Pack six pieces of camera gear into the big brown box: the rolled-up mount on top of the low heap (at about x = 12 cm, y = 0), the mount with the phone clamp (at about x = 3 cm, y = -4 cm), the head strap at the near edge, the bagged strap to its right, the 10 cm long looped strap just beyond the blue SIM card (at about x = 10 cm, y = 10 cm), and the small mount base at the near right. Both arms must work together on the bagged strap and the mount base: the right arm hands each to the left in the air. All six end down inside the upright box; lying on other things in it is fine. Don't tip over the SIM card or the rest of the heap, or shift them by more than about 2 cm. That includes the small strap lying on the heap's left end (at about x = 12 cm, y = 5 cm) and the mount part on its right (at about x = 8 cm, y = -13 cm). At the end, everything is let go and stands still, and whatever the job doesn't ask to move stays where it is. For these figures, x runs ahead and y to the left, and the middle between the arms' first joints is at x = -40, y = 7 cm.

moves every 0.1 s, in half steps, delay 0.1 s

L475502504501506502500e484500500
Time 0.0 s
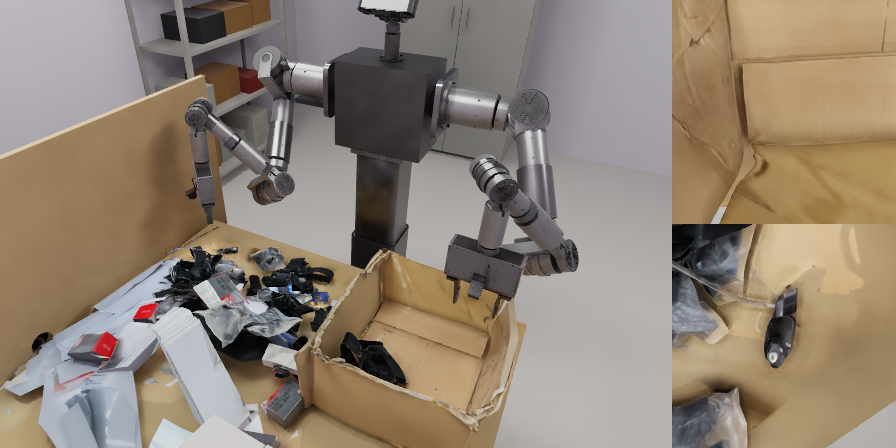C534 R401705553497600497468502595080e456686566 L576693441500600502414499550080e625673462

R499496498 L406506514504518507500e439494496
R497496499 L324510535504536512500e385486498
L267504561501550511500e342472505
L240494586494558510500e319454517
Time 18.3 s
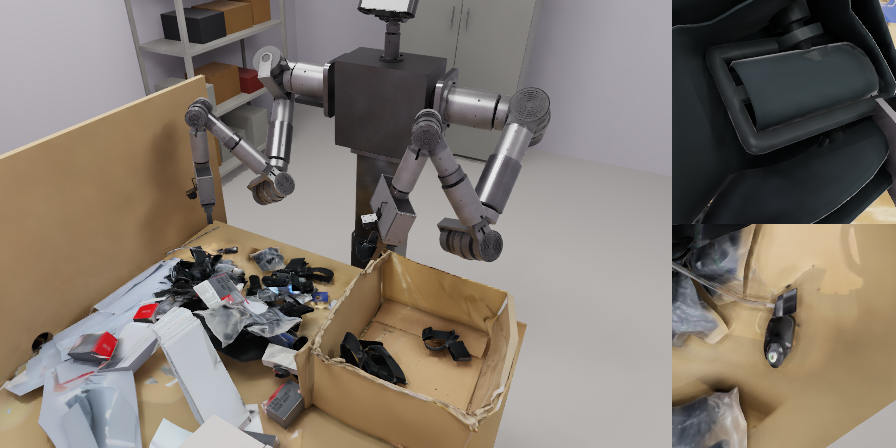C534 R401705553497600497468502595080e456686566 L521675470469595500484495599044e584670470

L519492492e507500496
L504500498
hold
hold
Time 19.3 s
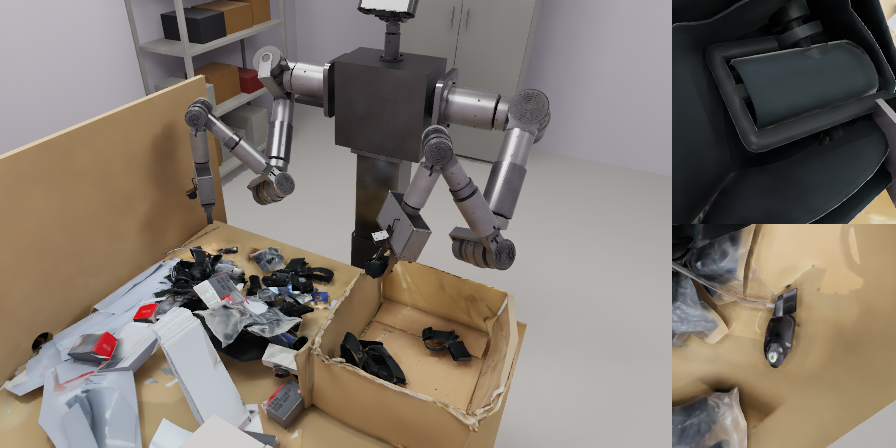C534 R401705553497600497468502595080e456686566 L525687462467594494472496596044e596679472

L546690459490484490500e613582546
L557678472486492487500e608568549
L554640487487498489500e586548543
L539588497494500492500e556528529
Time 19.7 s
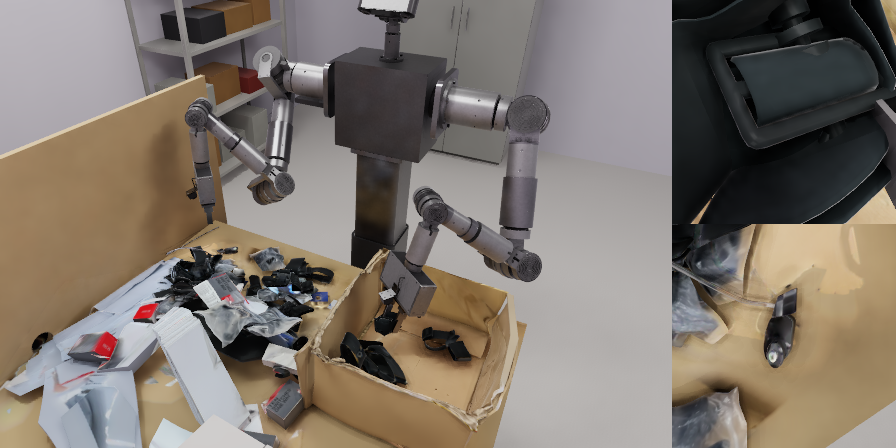C534 R401705553497600497468502595080e456686566 L532723453474595483463507593044e616694480

L521540505500500496504e523512513
L505508502
hold
hold
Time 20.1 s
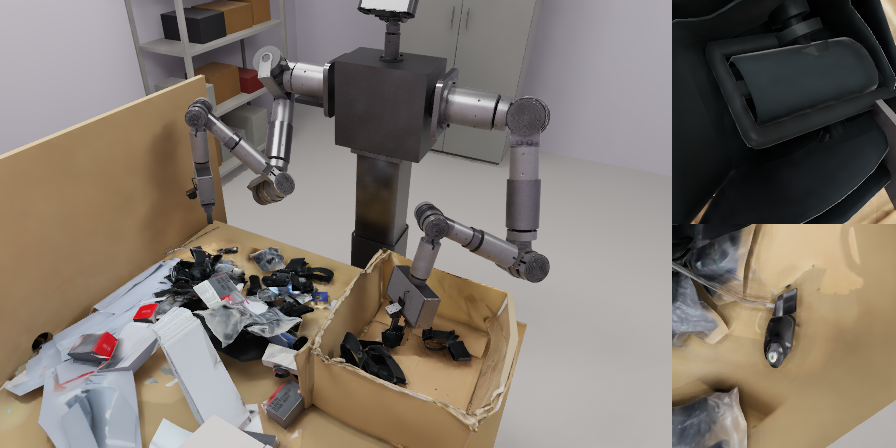C534 R401705553497600497468502595080e456686566 L536731454476595481463509593043e622697483

hold
L500500500500500500525
L500500500500500500525
L500500500500500500509
hold
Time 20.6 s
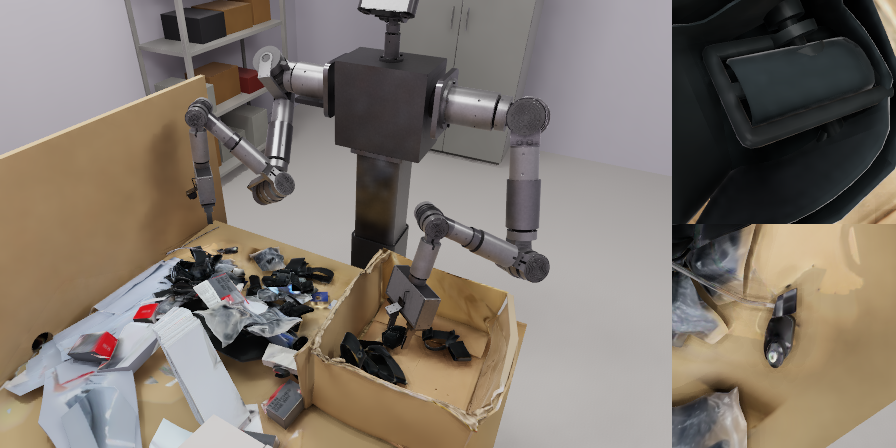C534 R401705553497600497468502595080e456686566 L536731454476595481464509593068e622697483

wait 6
L491484500500504500500e489498497
L470438503502514504500e456488489
L445380507503526510500e419474480
L427334516501536515500e387456474
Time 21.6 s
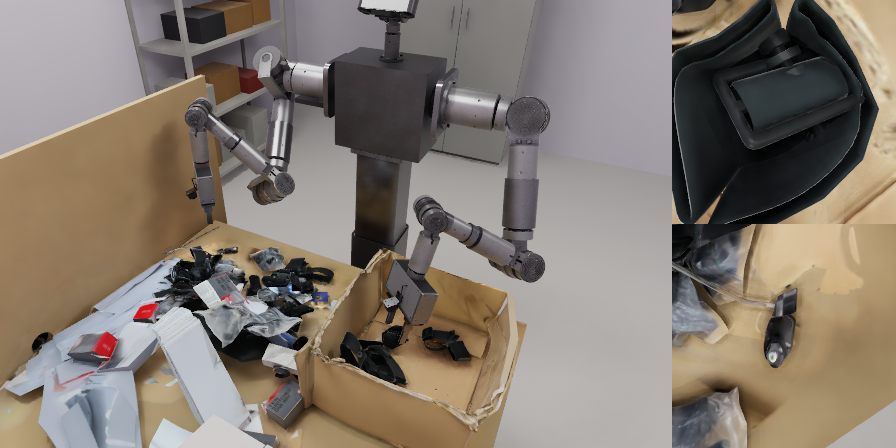C534 R401705553497600497468502595080e456686566 L533723454475595484471508595068e616695481

L428310531499546519500e371440476
L438306545495554521500e370430481
L454322549492554518500e378424488
L469358544490546515500e402432495
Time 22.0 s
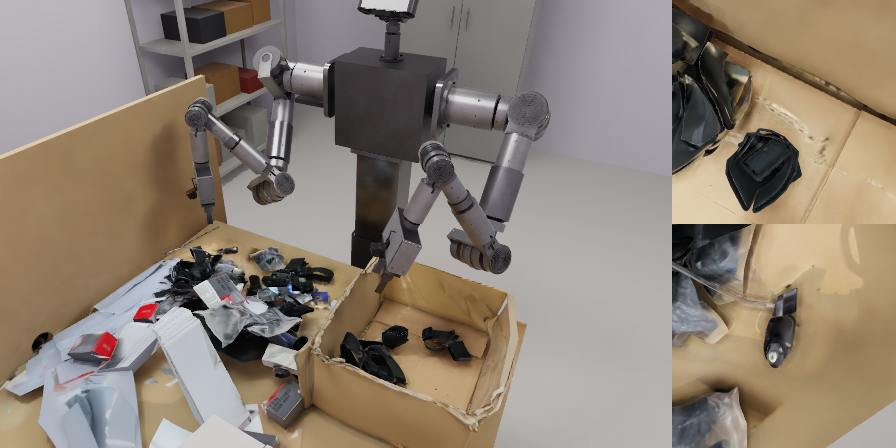C534 R401705553497600497468502595080e456686566 L522686462461592495506508599068e593684477

L479412529492528511500e440454498
L490464510497510506500e477480499
L496492502
hold
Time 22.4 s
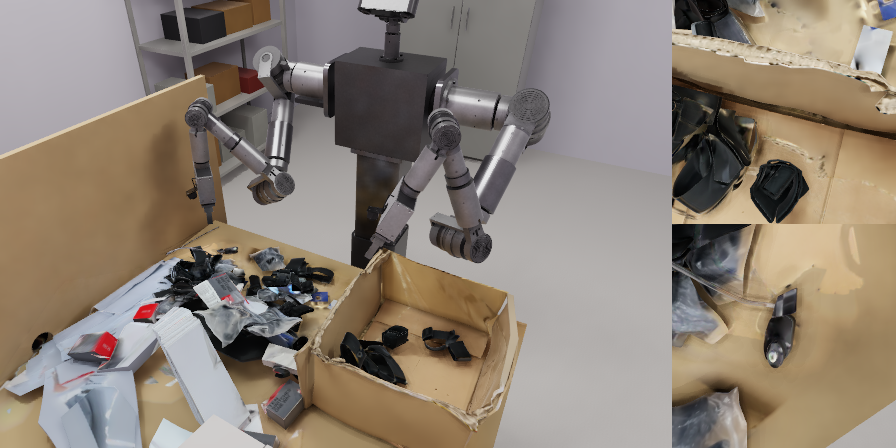C534 R401705553497600497468502595080e456686566 L518671467455589499523513596068e581676477

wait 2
L492514506502498499500e499508507
L468554526506496499500e505536527
L441606554511494499500e513570554
L423648586513494500500e522594584
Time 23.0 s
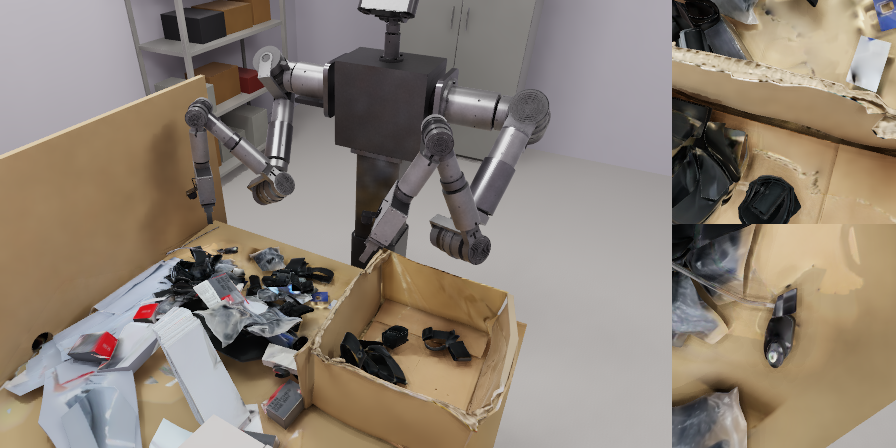C534 R401705553497600497468502595080e456686566 L513678470454589500521511597068e582681481

L422670621513496502500e530606607
L425672653513498502500e535604626
L435652675513502507500e536590632
L447616673512506510500e538572622
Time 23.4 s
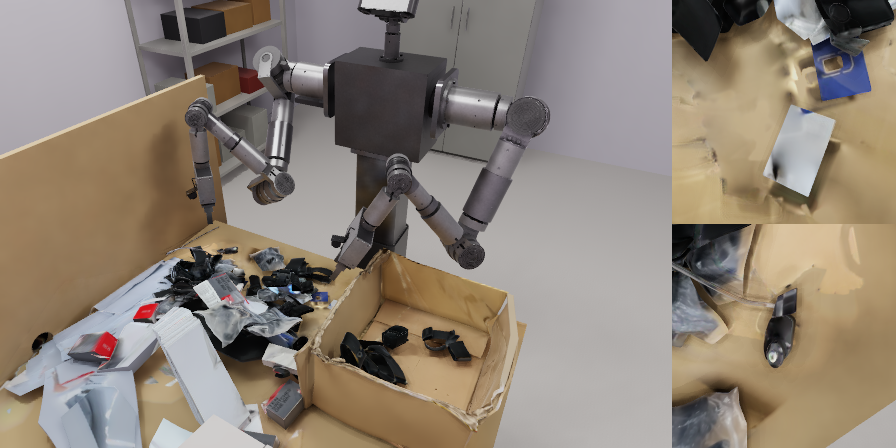C534 R401705553497600497468502595080e456686566 L495710495451587504516504599068e587700502

L464584650509506509500e532550603
L483546600507504505500e521530566
L497520545e511512528
L500506509
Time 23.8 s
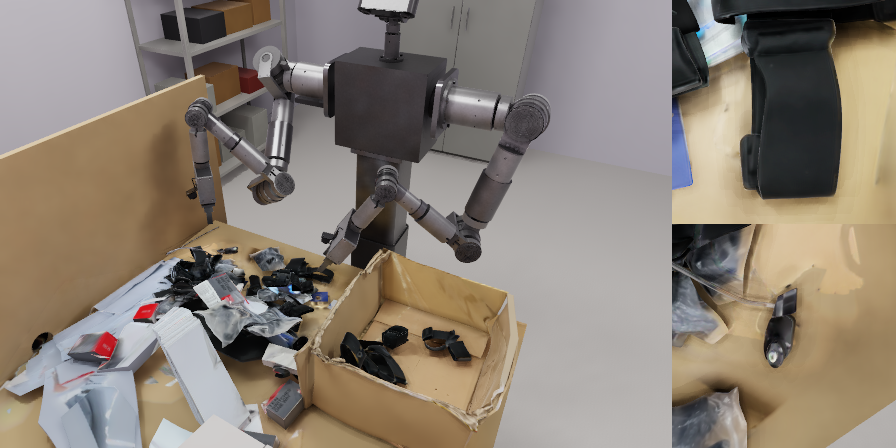C534 R401705553497600497468502595080e456686566 L489724521446584511520500598068e592710520

L501500502
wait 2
L489518501500500496500e493498499
L468558504497500486500e470488500
L457582505495498478500e454482499
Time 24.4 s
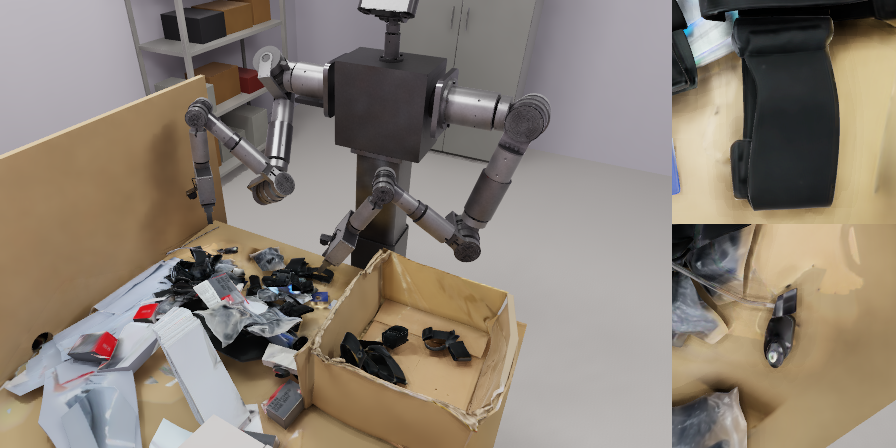C534 R401705553497600497468502595080e456686566 L487728522449585511519499598068e591709520

L469568505496498480500e461482498
L486524503498500492500e481490499
L496502500
hold
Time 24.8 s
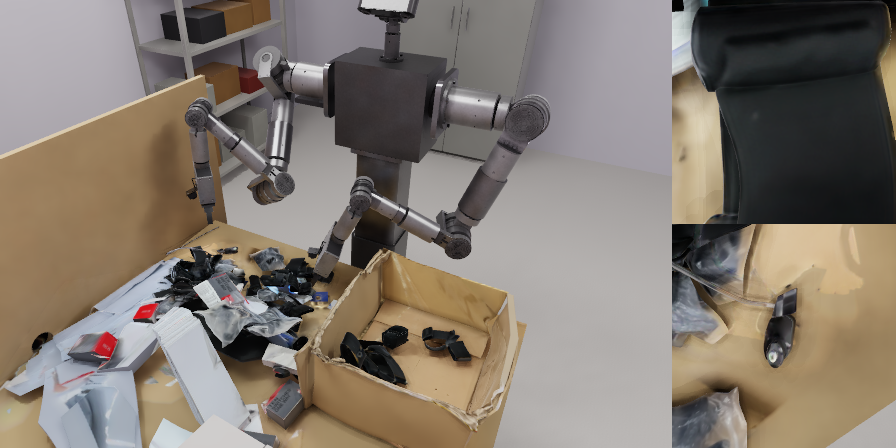C534 R401705553497600497468502595080e456686566 L482739522458590508518500598068e585707520

hold
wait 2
L500500500500500500460
L500500500500500500460
L500500500500500500460
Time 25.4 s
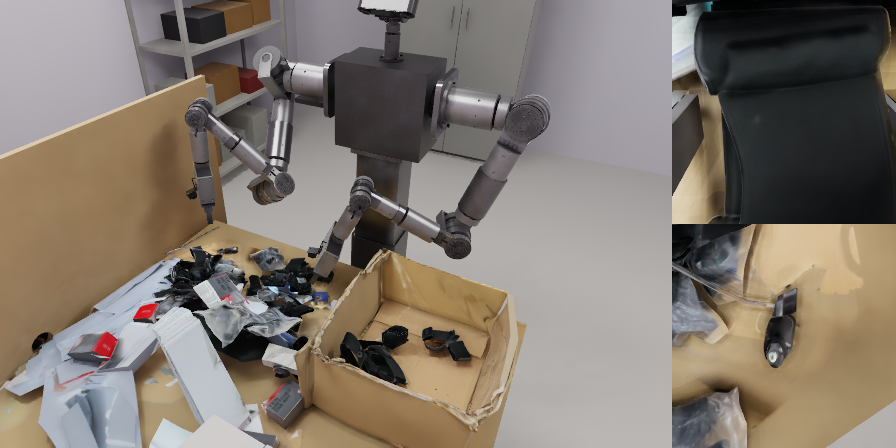C534 R401705553497600497468502595080e456686566 L482739522458590508518500598042e585707520

L500500500500500500465
L500500500500500500465
L500500500500500500465
L500488500
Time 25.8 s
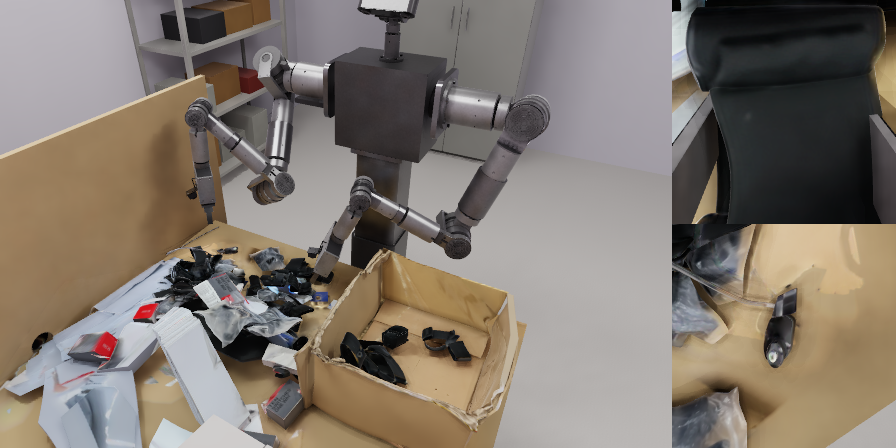C534 R401705553497600497468502595080e456686566 L482739522458590508518500598035e585707520

L500476500
L498470501
L498470501
L497470499
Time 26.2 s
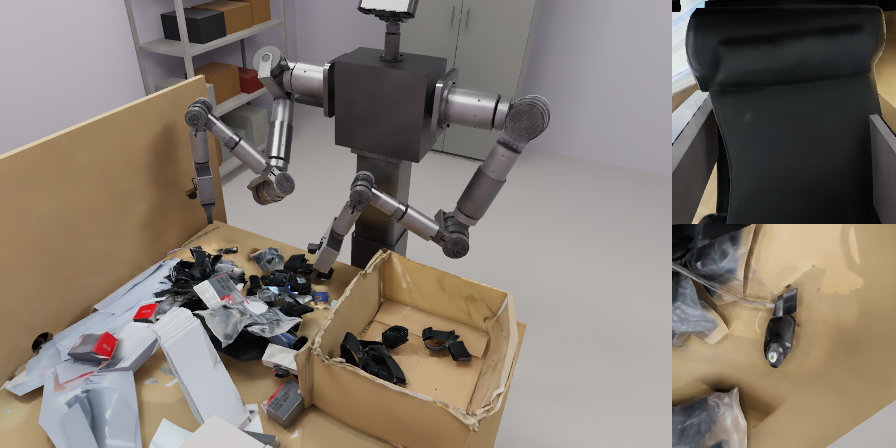C534 R401705553497600497468502595080e456686566 L482734522458590508518500598035e583706520

L497472499
L498470501
L498482501
L497494499e500496487
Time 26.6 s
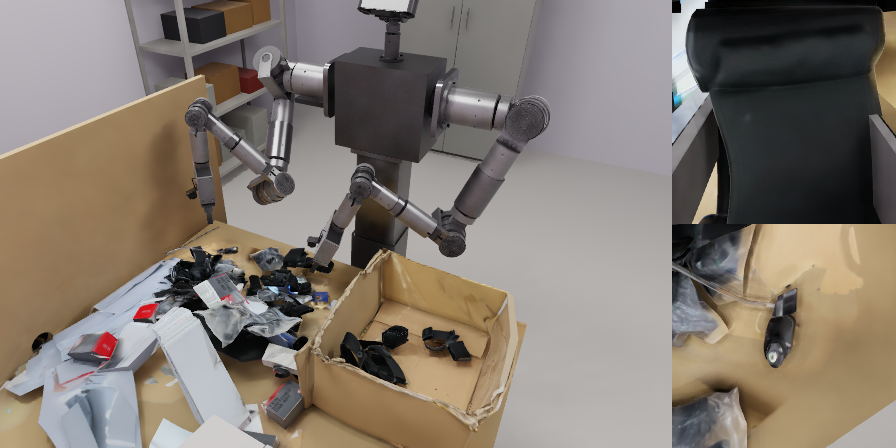C534 R401705553497600497468502595080e456686566 L482729522458590508518500598035e580704519

Le502498487
hold
hold
hold
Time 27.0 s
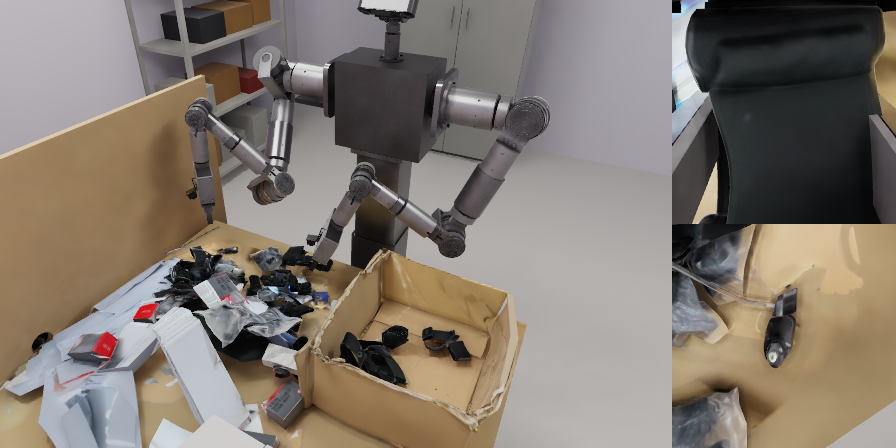C534 R401705553497600497468502595080e456686566 L481728522458590508518500598035e579703517

L499484498e497494486
L499442489504498503490e484476457
L501390481505498504490e471450420
L513354477500498504490e460424395
L528338480e458402382
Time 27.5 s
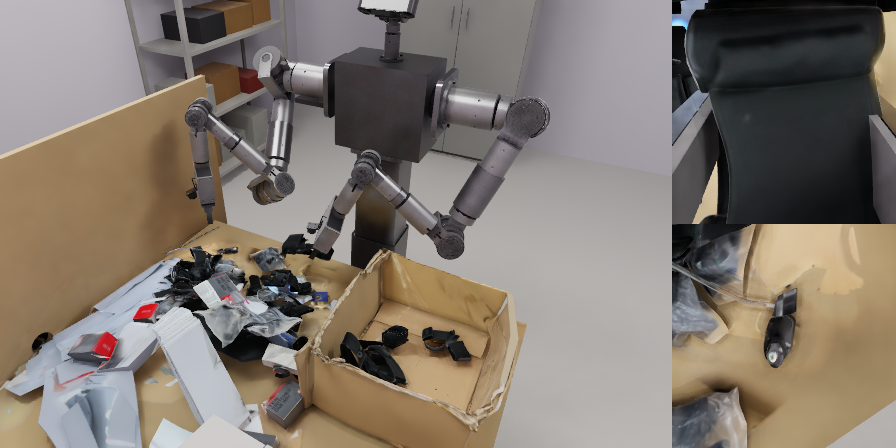C534 R401705553497600497468502595080e456686566 L482712521457589511517496598035e575696507

L546346485491504500490e460388387
L551364482484506500490e466386402
L550398487486504499490e476404429
L533438489488502499490e487436455
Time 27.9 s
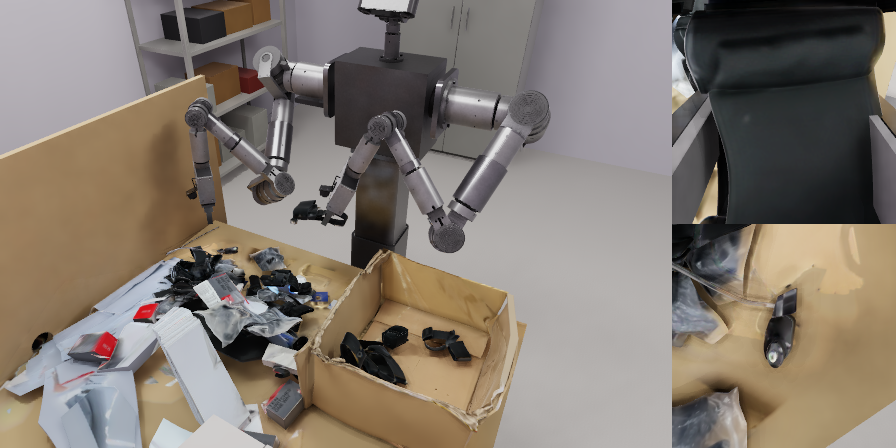C534 R401705553497600497468502595080e456686566 L493683519458590508518500598035e568676486

L512474493494502501490e495472482
L502494495
hold
hold
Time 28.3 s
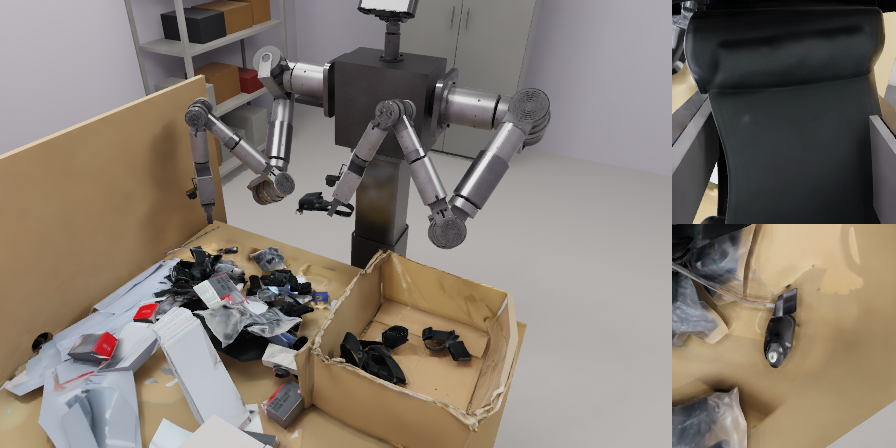C534 R401705553497600497468502595080e456686566 L495678518458591505520504598035e567669481

hold
L503504485502494499490e509502495
L512514442506480499490e534512479
L527528386512462498490e572524461
L552540334516448496490e606532448
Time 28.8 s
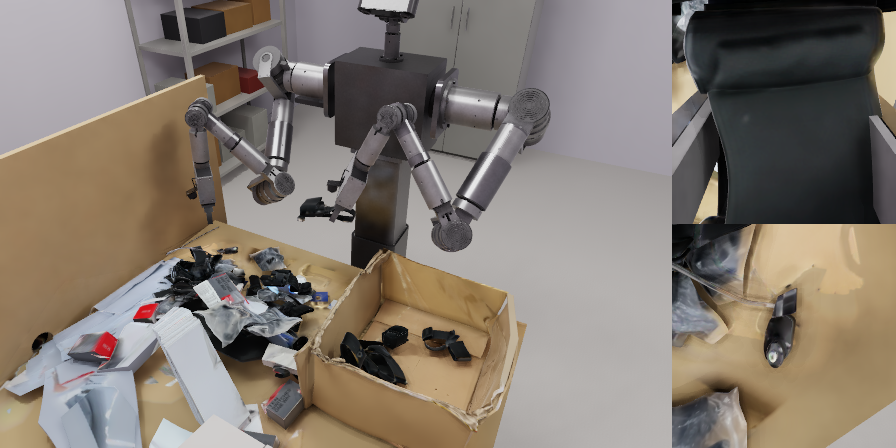C534 R401705553497600497468502595080e456686566 L497680510458591503510501599035e573671478

L581544294516436496490e635532444
L613542270513426500490e657526446
L644534260509424500490e671516454
L667522273504426500490e666504466
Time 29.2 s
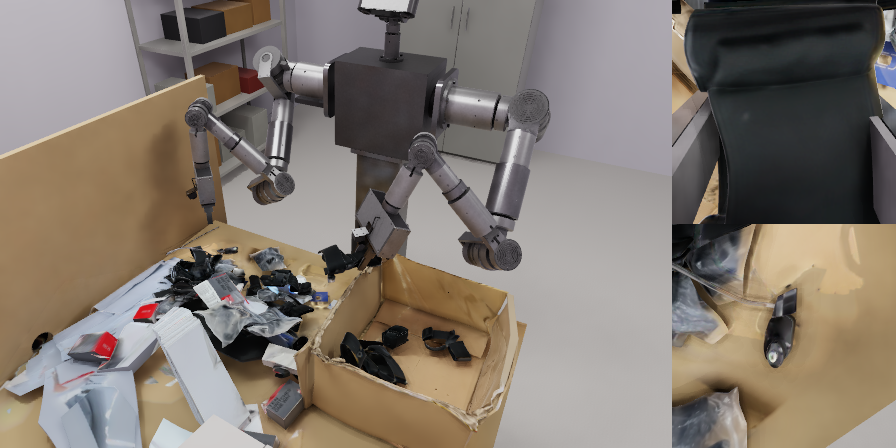C534 R401705553497600497468502595080e456686566 L515687467459591494463490592035e600676468

L676504295499430503490e658492477
L667490329495442503490e637486488
L636486378494458501490e602484496
L585488430496474500490e561488499
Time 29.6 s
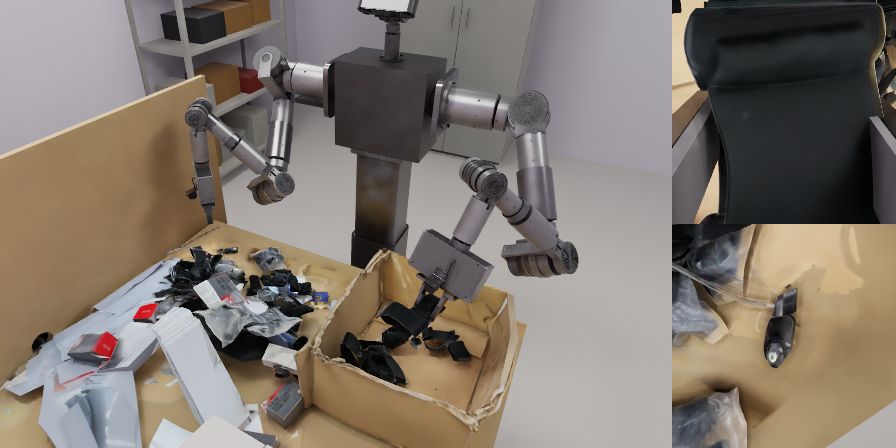C534 R401705553497600497468502595080e456686566 L548687428463590475426488566035e628675464

L533496473497490499490e522494499
L506500494
L500500500
hold
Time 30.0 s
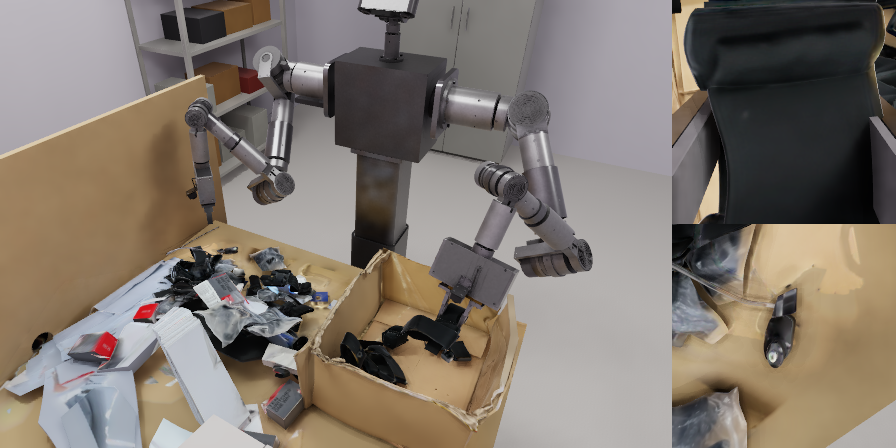C534 R401705553497600497468502595080e456686566 L556686421466589471421489560035e635674464

hold
L496520493502494499490e502504504
L484574474504482498490e501516511
L476638459502470492490e500532521
L481686460501468486490e498540526
L492696472496474484490e500542530
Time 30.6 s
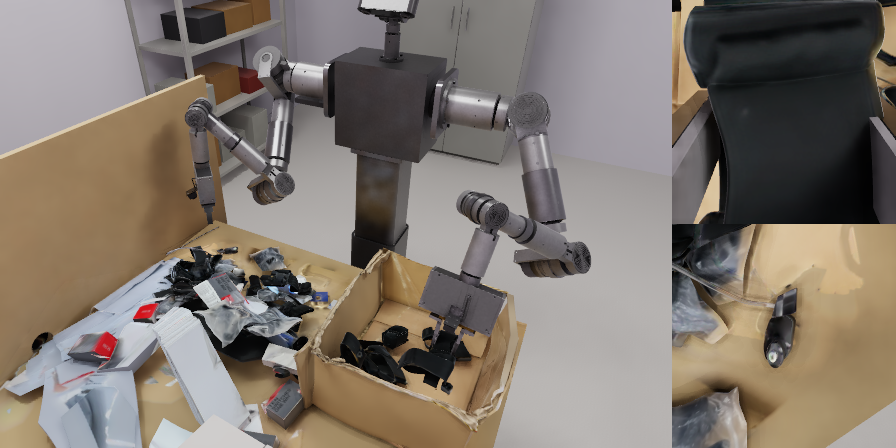C534 R401705553497600497468502595080e456686566 L553705413474590465411491545035e635678466

L498676492494482485490e502538529
L502616504495492491490e501524520
L504548507e503510510
L504510503
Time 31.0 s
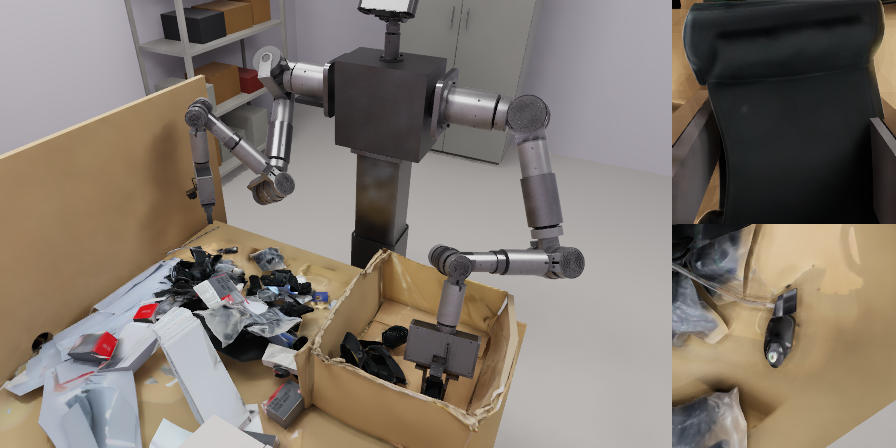C534 R401705553497600497468502595080e456686566 L551735412485590460406500535035e635685471

hold
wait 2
L500500500500500500538
L500500500500500500538
L500500500500500500527
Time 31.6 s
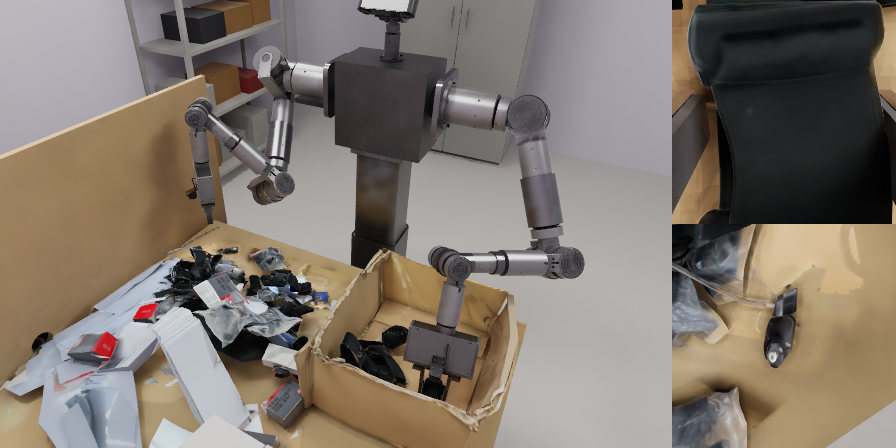C534 R401705553497600497468502595080e456686566 L551736412485590460406500535057e636685471

hold
hold
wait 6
L489480501503500501500e486496496
L466430509506502503500e458488486
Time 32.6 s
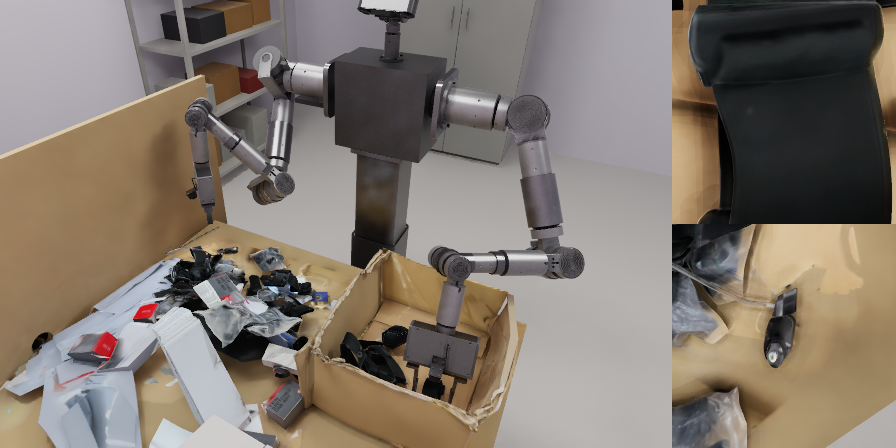C534 R401705553497600497468502595080e456686566 L552735412485590460406500535072e634684471

L440368519506508508500e430476474
L424328531507516510500e409464469
L430322544507520510500e403456470
L447344544505520509500e415458477
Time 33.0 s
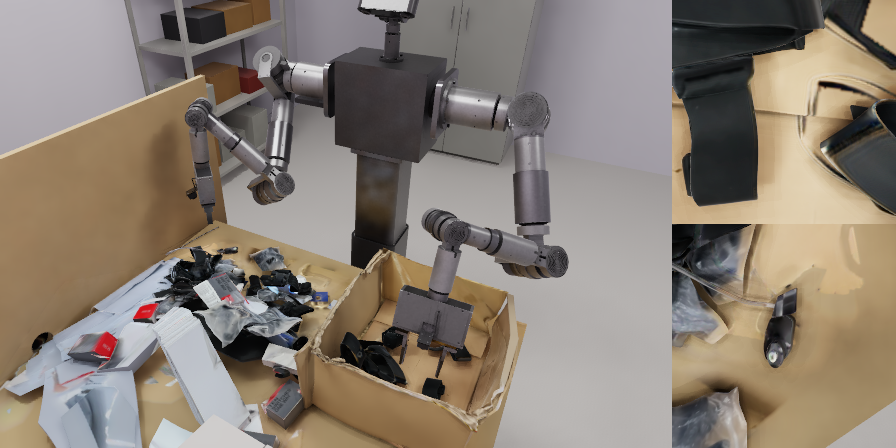C534 R401705553497600497468502595080e456686566 L542709417480592467409495542072e622680466

L464398530501514506500e445470486
L484458513499506503500e477486494
L494490501
hold
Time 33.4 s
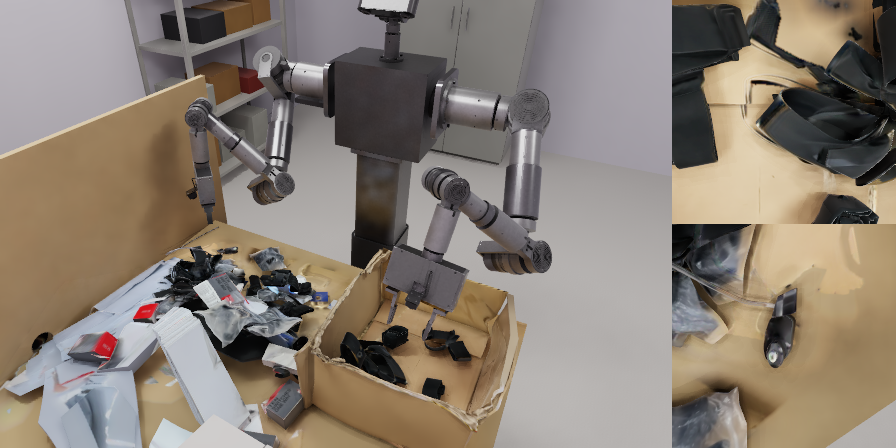C534 R401705553497600497468502595080e456686566 L535691422474592470413492549072e610674464

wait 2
L476506522500510500500e484510508
L413516583498536501500e440528532
L345518655498566505500e391546563
L308504709497582511500e361548592
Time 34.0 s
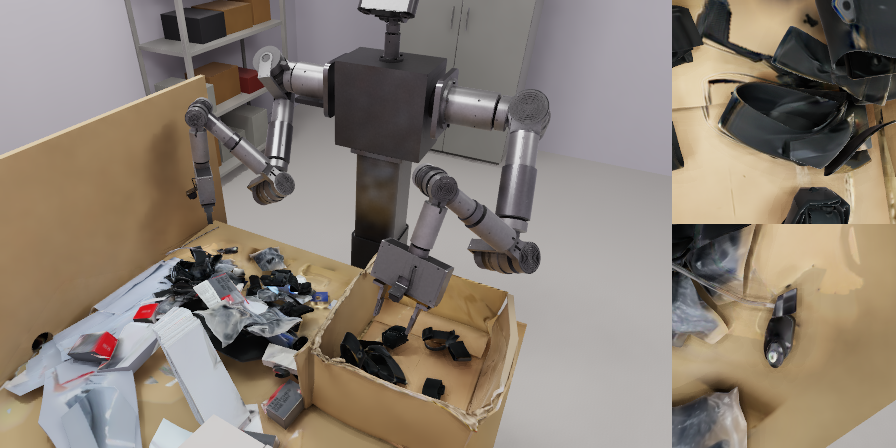C534 R401705553497600497468502595080e456686566 L524693433469592475424492565072e603677468

L313480728493582517500e359538605
L350462704493568517500e381522600
L408464637498542513500e421508569
L462482561499518507500e469502530
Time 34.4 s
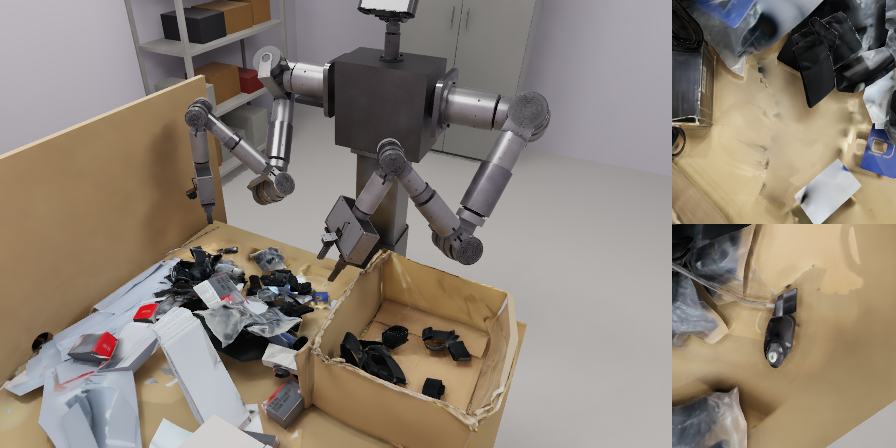C534 R401705553497600497468502595080e456686566 L490689475451587492470492595072e578684486

L491496514
hold
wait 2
L497516506501504502500e507512510
L485558531497512506500e526544532
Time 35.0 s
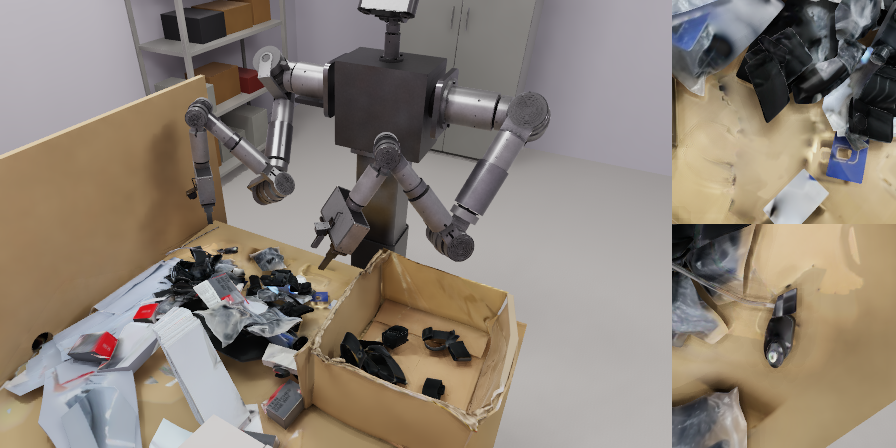C534 R401705553497600497468502595080e456686566 L487688480448585494475492597072e576686491

L475606563493522508500e548576561
L477634594492532511500e566592585
L485628612491534514500e572590597
L494606612495528512500e566572590
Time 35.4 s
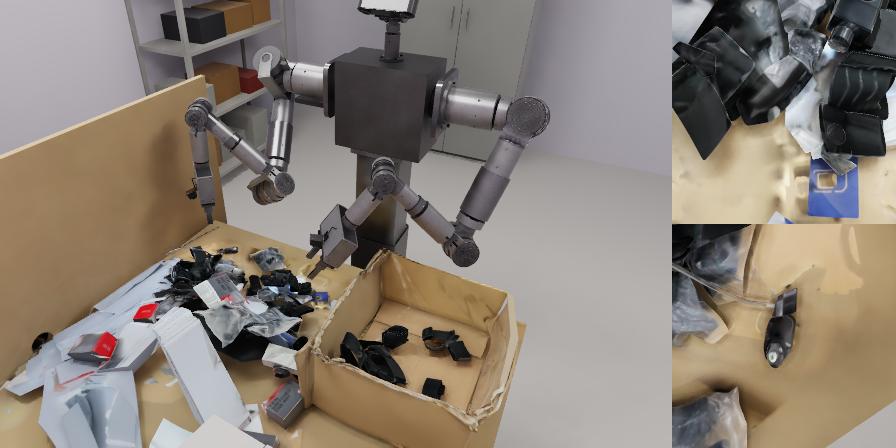C534 R401705553497600497468502595080e456686566 L480707493440580499495497600072e584699502

L500570581499516507500e545544562
L505532536501506502500e521518527
L502508508
hold
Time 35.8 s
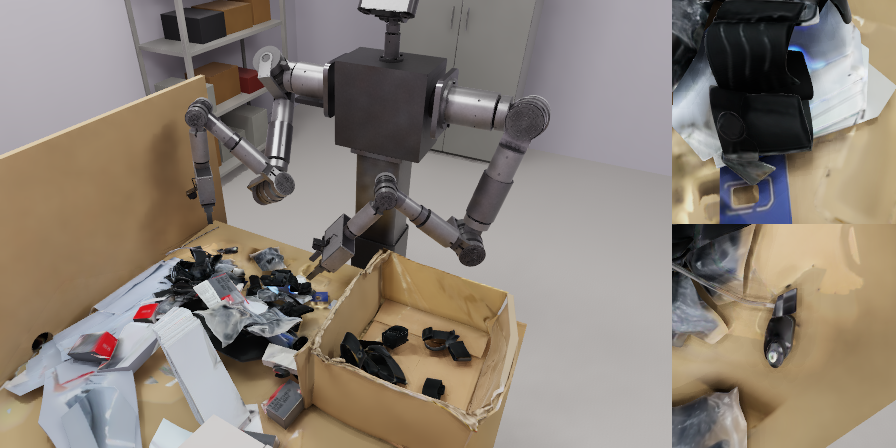C534 R401705553497600497468502595080e456686566 L480719507436577504505499600072e592708513

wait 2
L491514496497506490500e478490493
L475536491496516475500e437468484
L469532494498516476500e431462485
L481508494499506489500e464480492
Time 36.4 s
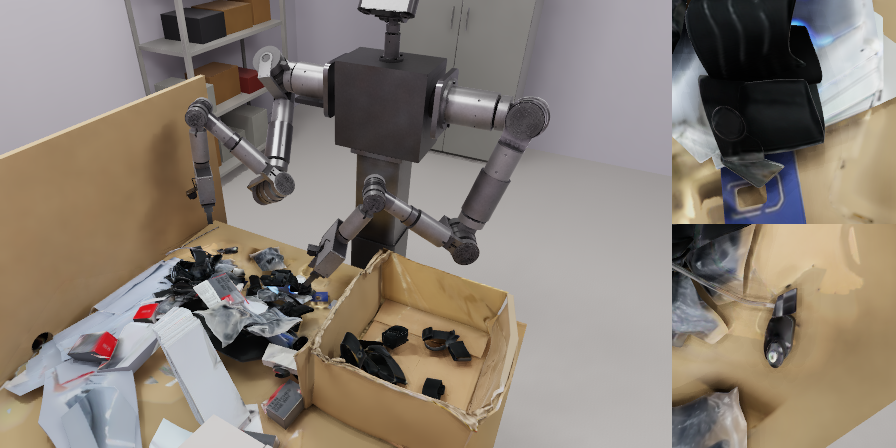C534 R401705553497600497468502595080e456686566 L478725506446584507513500599072e587705512

L492494498
hold
hold
hold
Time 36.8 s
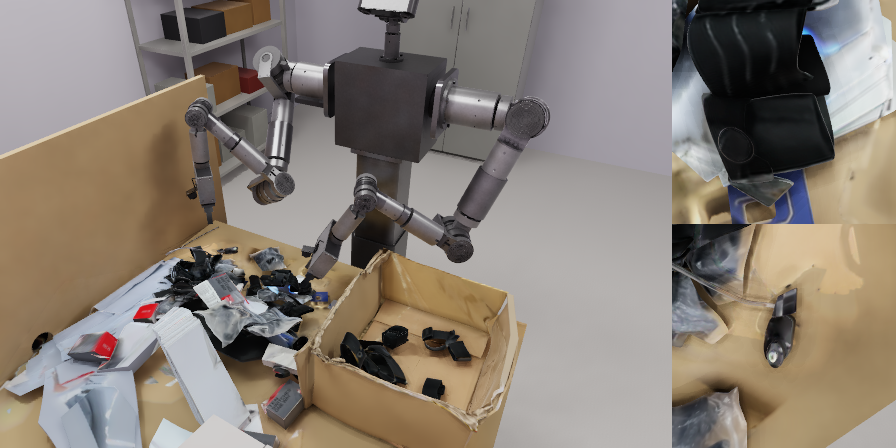C534 R401705553497600497468502595080e456686566 L476725506448585508515500599072e583703511

L489514501e499500503
L471544504e496502509
L470550507e497502511
L487526505e498502505
L498508501
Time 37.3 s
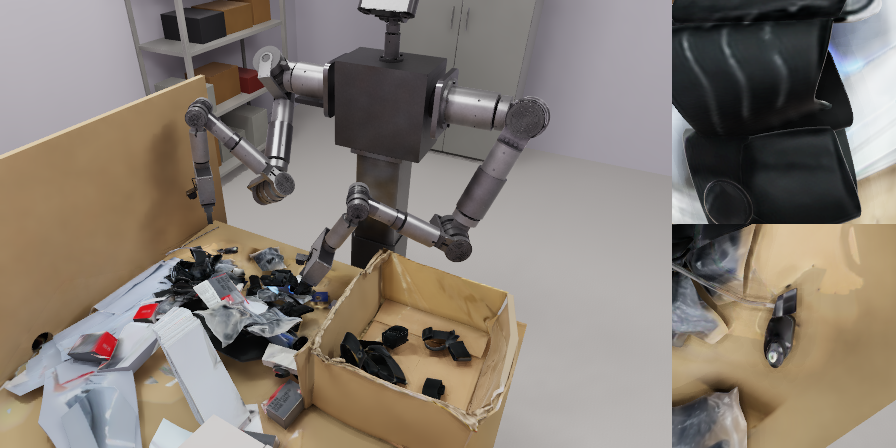C534 R401705553497600497468502595080e456686566 L472732506448585507514500599072e582703512

hold
hold
hold
L500500500500500500460
L500498500500500500460
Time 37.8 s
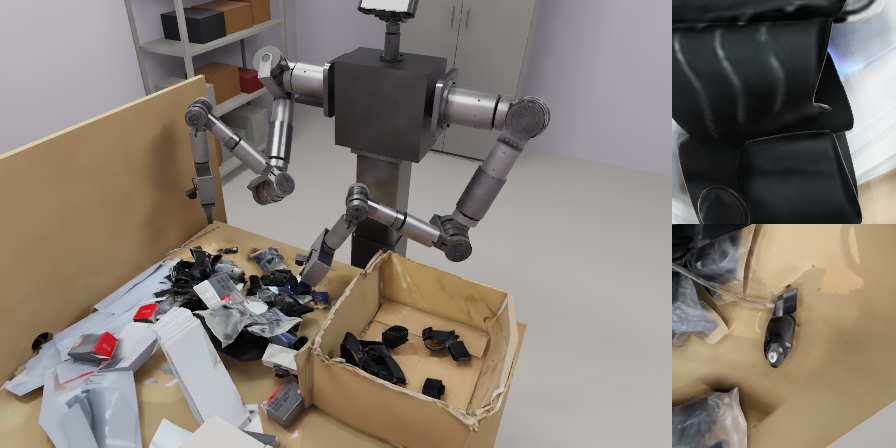C534 R401705553497600497468502595080e456686566 L471732506448585507514500599062e582703512

L500500500500500500460
L500500500500500500463
L500500500500500500470
L500500500500500500470
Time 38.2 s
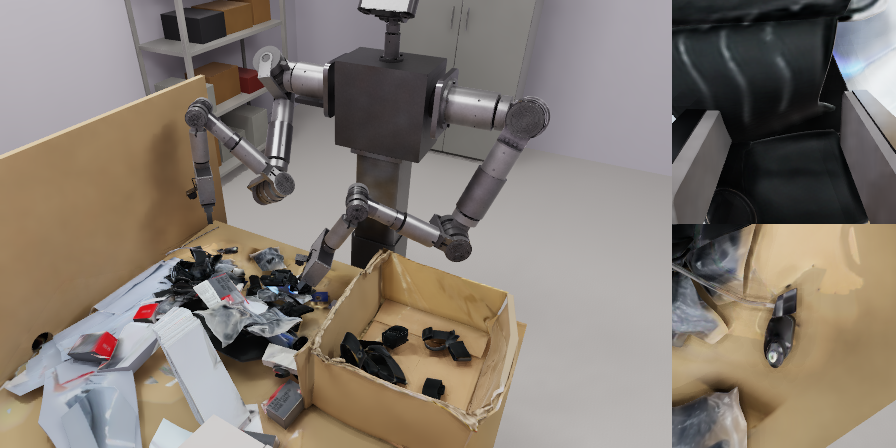C534 R401705553497600497468502595080e456686566 L471732506448585507514500599031e582703512

L500500500500500500470
L511498499
L521498498501502497490
L521498498e515498474
L516488496501502497490e511492469
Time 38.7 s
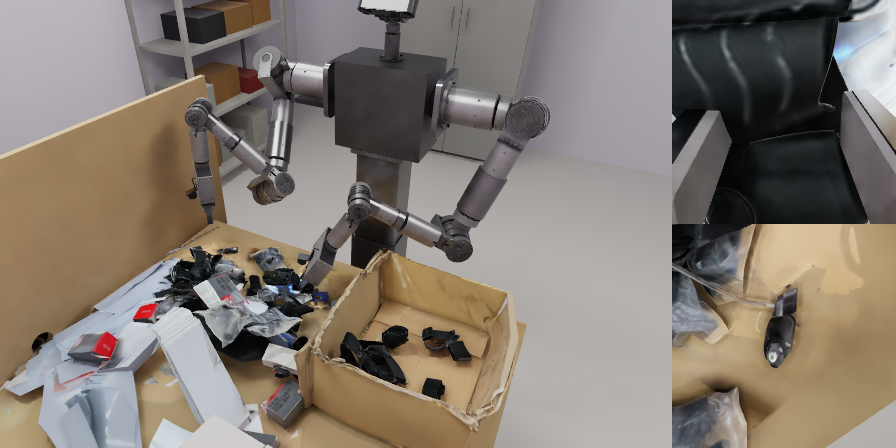C534 R401705553497600497468502595080e456686566 L474732506449586508515499599031e583703511

L512478496
L506472499502500499490
L507472501
L507470501
